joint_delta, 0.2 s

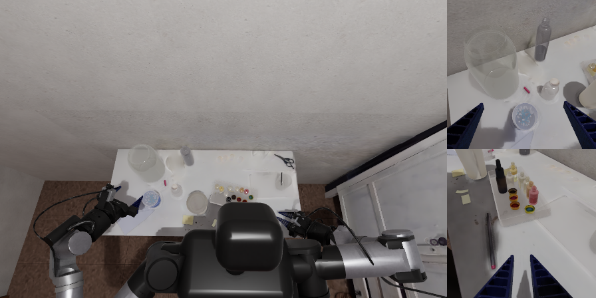R joints -28 -102 97 -120 136 38 83, 185 -237 80, 45 75 -48, 86 -51 0, 22. L joints 65 51 70 -129 125 53 136, 245 418 291, 75 -31 -58, -38 -93 0, 103. Camera 47 31 1208, 40 1 -92, 1 -100 0

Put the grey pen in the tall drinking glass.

R491497504471531438495501 L500500500500500500500501
